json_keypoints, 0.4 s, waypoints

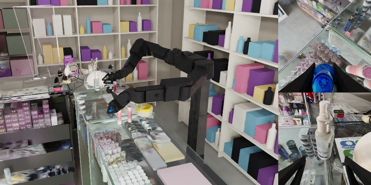R 532 -386 72, 95 -8 -31, -8 -100 0, 73. L 656 305 115, 49 -50 -72, -73 -69 -2, 32. Camera 987 1688 742, -32 -88 -34, -94 34 0
{"right": {"points": [418.7, -376.7, 109.8, 536.0, -340.0, 71.9, 528.5, -432.3, 72.3]}, "left": {"points": [597.4, 364.9, 201.0, 637.2, 287.5, 114.4, 675.2, 323.4, 115.5]}}

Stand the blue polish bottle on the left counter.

{"right": {"points": [418.5, -376.1, 109.9, 535.8, -340.0, 71.5, 528.0, -432.0, 72.3]}, "left": {"points": [597.7, 386.6, 123.0, 647.3, 323.0, 33.6, 661.5, 337.1, 33.7]}}
